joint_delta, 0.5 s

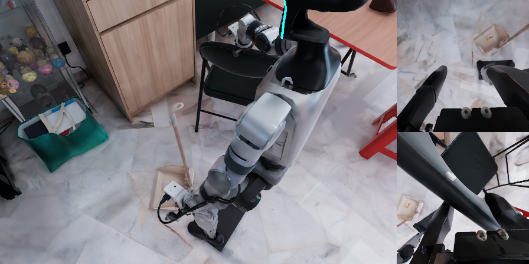R joints -49 -32 -28 62 -7 58 -5, 291 -399 721, 15 -45 -88, -46 -82 34, 53. L joints -12 16 6 81 5 -10 -4, 159 264 543, 40 13 -91, -4 -99 -16, 69. Camera -64 447 1449, 32 -46 -83, -82 -57 0

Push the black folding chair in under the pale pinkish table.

R505491453505515492444458
